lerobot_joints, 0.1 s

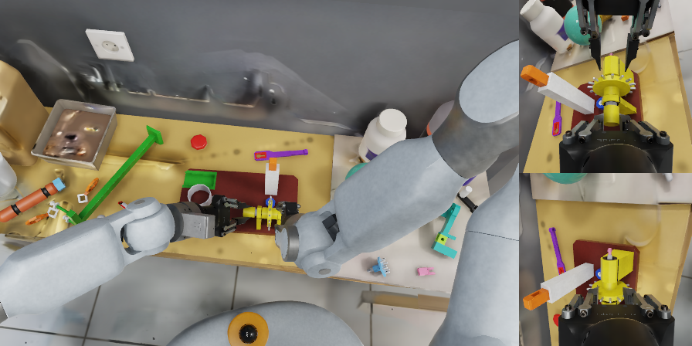R joints 50 64 -122 129 -85 25 -42, 411 -123 110, 53 7 -84, -83 26 -50, 38. L joints -4 -48 71 -102 -19 13 21, 451 -60 76, 23 -67 -71, -84 23 -49, 24. Camera 84 -4 991, 45 -10 -89, -23 -97 0
{"right_j1.pos": 49.9, "right_j2.pos": 64.4, "right_j3.pos": -121.6, "right_j4.pos": 129.0, "right_j5.pos": -85.0, "right_j6.pos": 24.9, "right_j7.pos": -41.8, "right_grip.pos": 37, "left_j1.pos": -4.2, "left_j2.pos": -47.7, "left_j3.pos": 71.2, "left_j4.pos": -102.2, "left_j5.pos": -18.6, "left_j6.pos": 12.7, "left_j7.pos": 21.2, "left_grip.pos": 23}

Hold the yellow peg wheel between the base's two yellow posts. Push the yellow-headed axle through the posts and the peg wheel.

{"right_j1.pos": 49.9, "right_j2.pos": 64.4, "right_j3.pos": -121.6, "right_j4.pos": 129.0, "right_j5.pos": -85.0, "right_j6.pos": 24.9, "right_j7.pos": -41.8, "right_grip.pos": 37, "left_j1.pos": -4.0, "left_j2.pos": -48.7, "left_j3.pos": 71.1, "left_j4.pos": -102.1, "left_j5.pos": -18.8, "left_j6.pos": 13.4, "left_j7.pos": 20.8, "left_grip.pos": 0}
